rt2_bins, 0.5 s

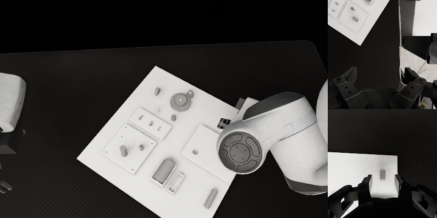R 494 -220 61, 50 -30 -81, -51 -86 0, 42. L 327 246 322, 0 -1 -100, -100 0 0, 85. Camera 156 5 771, 50 -1 -87, -2 -100 0

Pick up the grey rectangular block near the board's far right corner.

0 128 128 118 128 128 128 129 128 128 128 128 128 128 0
